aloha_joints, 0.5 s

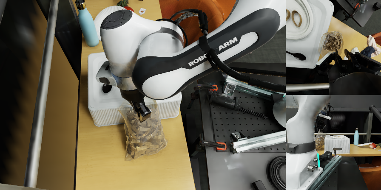R joints 6 21 -1 -105 14 120 -35, 598 104 240, -13 21 -97, -52 82 25, 36. Camera 568 359 879, 3 -45 -89, -100 -6 -1
[0.105, 0.370, -0.012, -1.840, 0.252, 2.093, -0.613, 0.40]

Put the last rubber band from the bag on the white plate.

[0.118, 0.436, 0.003, -1.808, 0.259, 2.124, -0.611, 0.40]
